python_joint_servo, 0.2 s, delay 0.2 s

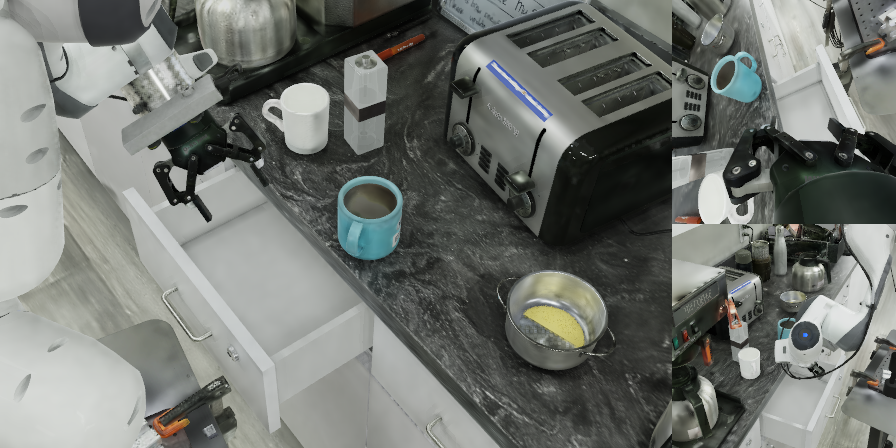R joints 39 19 22 -128 -42 114 12, 319 319 36, 30 -56 -77, -90 11 -42, 88. Camera 79 -459 888, 30 60 -74, 89 -45 0
arm.servo_j([0.675, 0.329, 0.387, -2.228, -0.739, 1.988, 0.211])
arm.gripper.move(0.088)

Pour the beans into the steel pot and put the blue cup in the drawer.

arm.servo_j([0.573, 0.352, 0.344, -2.083, -0.596, 1.899, -0.034])
